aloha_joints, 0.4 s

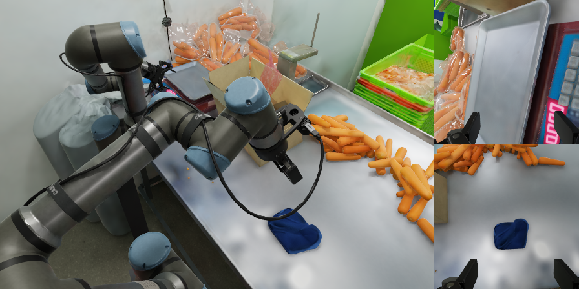R joints -73 -55 -110 -78 84 15, 376 -357 418, 48 1 -88, 0 -100 -2, 88. L joints -9 -80 -148 -21 40 141, 389 582 165, 79 7 -61, -57 -28 -77, 88. Camera -12 -742 991, 33 65 -69, 89 -45 0
[-0.164, -1.398, -2.577, -0.369, 0.702, 2.465, 1.00, -1.279, -0.954, -1.928, -1.364, 1.468, 0.266, 1.00]

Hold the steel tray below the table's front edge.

[-0.086, -1.456, -2.659, -0.229, 0.635, 2.685, 1.00, -1.279, -0.954, -1.928, -1.364, 1.468, 0.266, 1.00]
